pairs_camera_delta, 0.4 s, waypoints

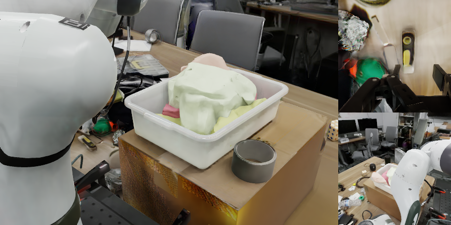R -291 40 1192, -14 77 63, -78 30 -54, 47. Camera 727, 0 -87 -49

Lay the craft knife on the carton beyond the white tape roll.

position x=-8 y=+53 z=+44 rotation rx=+0.3 ry=-2.2 rz=-1.5 grip=-1
